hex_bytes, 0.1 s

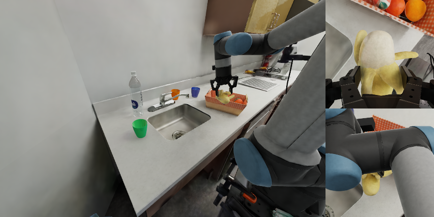R 354 258 610, 25 97 -8, 94 -26 -24, 55. Camera 437, 0 51 86, 100 0 0

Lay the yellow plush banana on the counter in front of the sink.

6F37998427FF7EE83CD06
